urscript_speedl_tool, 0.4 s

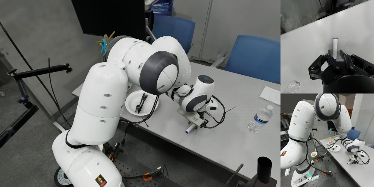R 244 839 546, -1 100 -2, -66 1 75, 46. Camera 866, -6 71 70, 100 8 0

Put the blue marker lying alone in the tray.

speedl(in_tool([0.002, -0.001, 0.006, 0.00, 0.00, 0.00]), a=5)
rq_move(123)
